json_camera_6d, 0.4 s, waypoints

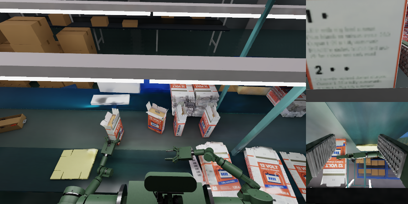R 113 440 1160, -86 25 45, -15 71 -68, 63. L -355 277 1313, 19 -78 60, 98 15 -12, 83. Camera 1292, 1 -69 -72
{"right": {"position": [0.113, 0.440, 1.160], "rotation": [0.491, 0.654, 0.575, -0.153, 0.715, -0.682], "gripper": 0.063}, "left": {"position": [-0.355, 0.277, 1.313], "rotation": [-0.003, -0.607, -0.795, 0.982, 0.147, -0.116], "gripper": 0.083}}

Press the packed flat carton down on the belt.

{"right": {"position": [0.113, 0.441, 1.160], "rotation": [0.491, 0.655, 0.574, -0.154, 0.714, -0.683], "gripper": 0.065}, "left": {"position": [-0.357, 0.285, 1.308], "rotation": [0.004, -0.639, -0.769, 0.982, 0.147, -0.117], "gripper": 0.085}}
